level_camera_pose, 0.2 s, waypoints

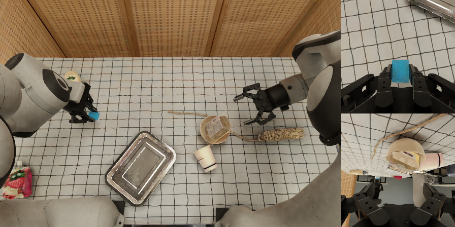R 256 728 308, -87 43 -25, 30 5 -95, 85. L -296 779 315, 31 95 -5, -16 0 -99, 28. Camera 866, 1 93 38, 100 -1 0
R564682327413543475530505405085 L426695329531595495484500401028

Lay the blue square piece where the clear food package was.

R565678325415545472532502405085 L436694330530595494480500402000
